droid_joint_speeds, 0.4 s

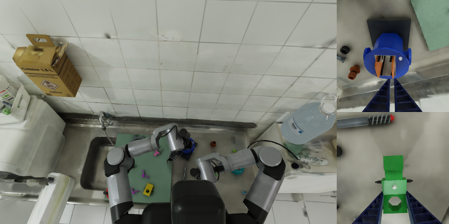R joints -98 -59 85 -138 -86 85 87, 230 -154 60, 7 -23 -97, -96 -26 -1, 38. L joints -88 37 -55 -96 75 84 -133, 423 -41 136, 21 -23 -95, 56 82 -7, 9. Camera 58 50 1170, 48 0 -88, -2 -100 -1

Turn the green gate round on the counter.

[0.00, 0.20, 0.07, 0.05, 0.20, -0.03, -0.47, 1.00, 0.00, 0.00, 0.00, 0.00, 0.00, 0.00, 0.00, 0.92]
